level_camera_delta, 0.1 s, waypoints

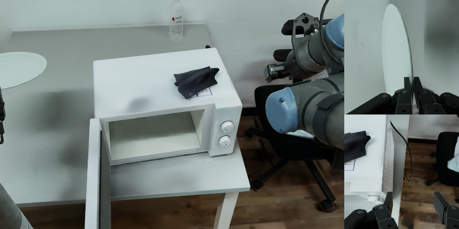R 287 575 679, -11 82 56, 98 1 18, 57. L -479 595 648, -8 50 86, 5 86 -50, 8. Camera 961, 0 73 69, 100 0 0

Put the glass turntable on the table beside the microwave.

R500500500499501499499 L480627528500500500492
